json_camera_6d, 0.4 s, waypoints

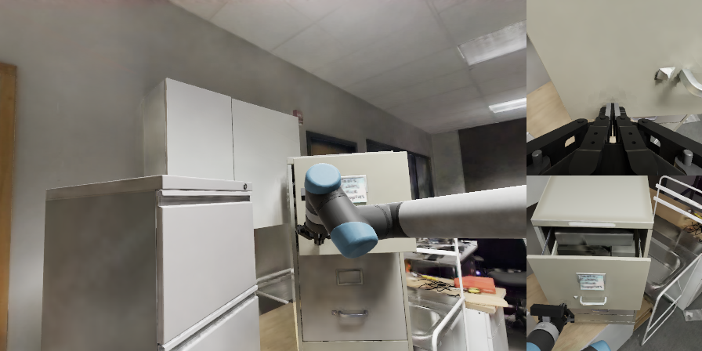R 166 191 763, 14 65 75, 99 -6 -12, 1. Camera 616, -5 -99 10
{"arm": {"position": [0.166, 0.191, 0.763], "rotation": [0.033, -0.759, 0.650, 0.990, -0.064, -0.125], "gripper": 0.001}}

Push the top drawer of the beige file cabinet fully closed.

{"arm": {"position": [0.169, 0.194, 0.800], "rotation": [0.035, -0.762, 0.647, 0.990, -0.061, -0.125], "gripper": 0.000}}
